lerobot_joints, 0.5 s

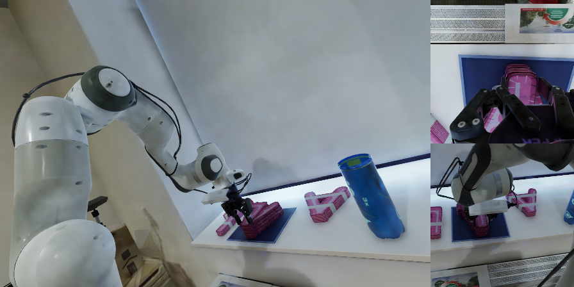R joints 15 20 5 -130 -3 151 14, 509 180 69, 0 0 -100, -12 99 0, 56. Camera 39 -464 421, 63 78 -2, 69 -57 -45
{"j1.pos": 14.5, "j2.pos": 20.3, "j3.pos": 4.7, "j4.pos": -130.1, "j5.pos": -3.3, "j6.pos": 151.2, "j7.pos": 13.5, "grip.pos": 63}

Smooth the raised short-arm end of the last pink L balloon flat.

{"j1.pos": 14.8, "j2.pos": 20.1, "j3.pos": 4.3, "j4.pos": -129.7, "j5.pos": -3.5, "j6.pos": 150.2, "j7.pos": 13.7, "grip.pos": 76}
